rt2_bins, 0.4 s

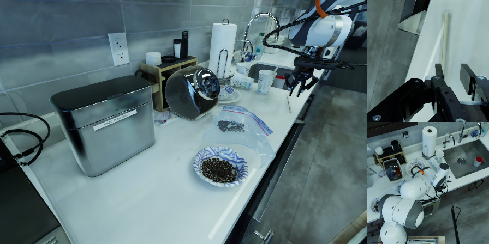R 534 -247 69, 0 0 -100, 75 66 0, 28. Camera 81 566 402, 75 -38 -54, -44 -90 1

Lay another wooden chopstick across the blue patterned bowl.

0 135 119 108 128 128 128 173
